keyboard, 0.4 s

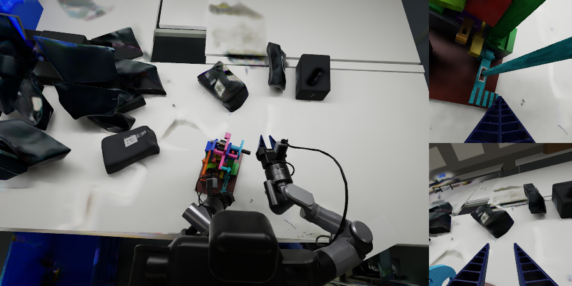R 231 1011 440, -12 21 97, 97 23 7, 37. L 83 1210 250, 41 72 56, 87 -49 0, 0. Camera 1298, 2 93 38, 100 -2 0

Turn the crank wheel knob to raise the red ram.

R> a18 r9 s3 k11 q2 j19
